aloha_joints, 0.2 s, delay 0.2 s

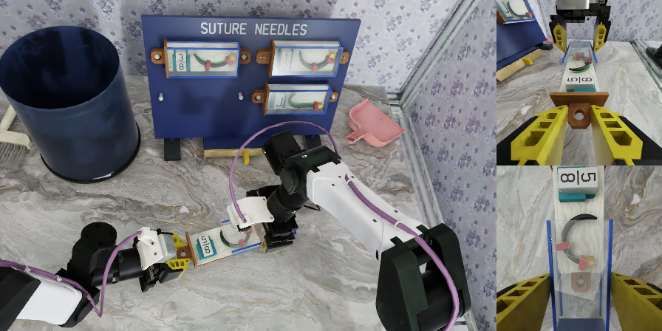R joints 23 107 80 -60 -19 -84, 304 -117 77, -8 31 -95, 96 29 1, 70. L joints -30 101 20 57 41 17, 255 42 57, 29 -90 -32, -95 -30 -1, 28. Camera -1 2 841, 51 -11 -85, -4 -99 11
[-0.527, 1.763, 0.347, 0.986, 0.711, 0.299, 0.30, 0.403, 1.860, 1.388, -1.044, -0.332, -1.469, 0.76]

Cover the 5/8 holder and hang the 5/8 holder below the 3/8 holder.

[-0.528, 1.758, 0.348, 0.970, 0.714, 0.301, 0.15, 0.558, 1.880, 1.408, -0.989, -0.327, -1.314, 0.61]
